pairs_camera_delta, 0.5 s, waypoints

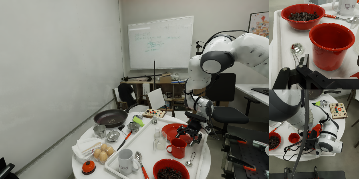R 293 324 794, -71 56 -43, -62 -19 76, 90. Camera 595, -5 -97 -26

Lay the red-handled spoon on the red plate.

position x=-32 y=-69 z=-15 rotation rx=+15.2 ry=-21.7 rz=-11.9 grip=+1
